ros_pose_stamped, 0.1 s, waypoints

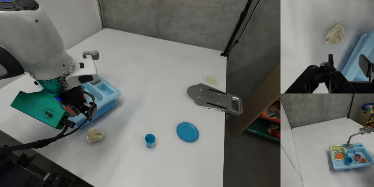R 399 -76 176, 11 4 -99, 1 100 4, 50. Camera 213 -364 567, 65 28 -71, 40 -92 1
pose: {position: {x: 0.3989, y: -0.0763, z: 0.1755}, orientation: {x: 0.007, y: 0.998, z: 0.018, w: 0.057}}
gripper: {position: 0.0499}

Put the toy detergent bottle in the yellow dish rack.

pose: {position: {x: 0.4009, y: -0.0809, z: 0.1505}, orientation: {x: 0.294, y: 0.956, z: 0.003, w: 0.012}}
gripper: {position: 0.0498}
